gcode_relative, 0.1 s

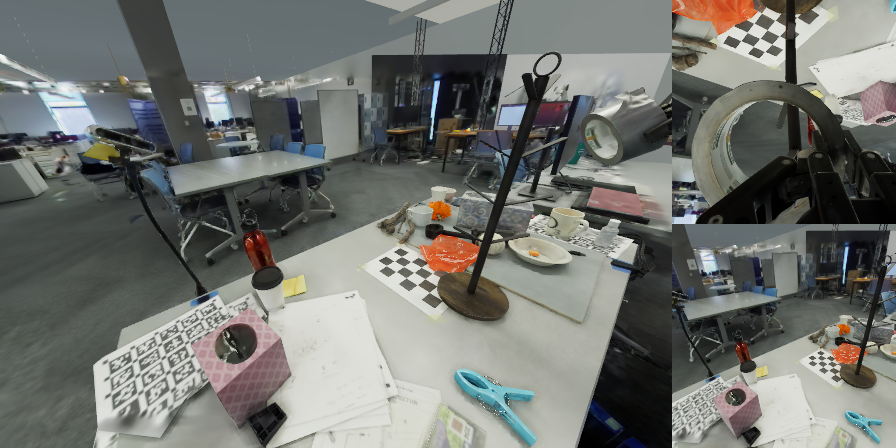R 484 -208 424, 61 39 -69, -55 84 -2, 15. Camera 519 410 479, 70 -55 -46, -64 -77 -6

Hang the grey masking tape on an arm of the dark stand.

G91 G1 X0.0 Y0.0 Z0.0 A0.1 B-0.1 C0.0 S0.2
